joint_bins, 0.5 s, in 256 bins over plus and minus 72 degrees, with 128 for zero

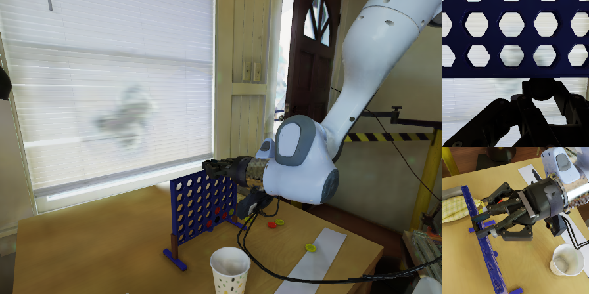R joints 12 17 5 -132 -138 120 159, 675 78 262, 94 -31 -12, 31 95 -1, 31. Camera 363 636 479, 43 -87 -25, -89 -45 1

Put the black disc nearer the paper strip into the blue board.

128 128 128 128 128 128 128 135
